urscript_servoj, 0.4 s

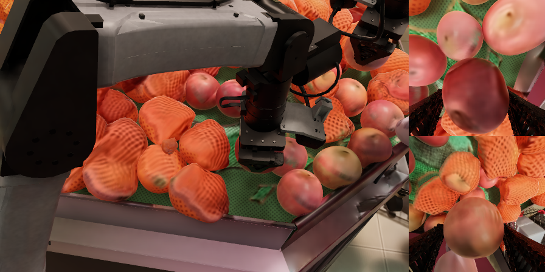R joints 4 115 114 -74 2 -57, 439 -250 191, 26 -3 -97, 84 -49 24, 81. L joints -53 120 102 -67 -5 38, 268 -51 95, 12 0 -99, -99 1 -12, 83. Camera -77 -1 548, 63 7 -78, 8 -100 -3
servoj([0.0644, 2.0042, 1.9869, -1.2908, 0.0433, -0.9981]) # right
rq_move(35) # right
servoj([-0.9293, 2.0975, 1.7782, -1.1738, -0.0939, 0.6565]) # left
rq_move(29) # left

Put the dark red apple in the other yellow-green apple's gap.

servoj([0.1459, 1.8552, 1.8018, -1.3917, -0.0214, -0.8729]) # right
rq_move(63) # right
servoj([-0.8576, 1.8135, 1.7277, -1.2613, -0.0200, 0.7257]) # left
rq_move(59) # left
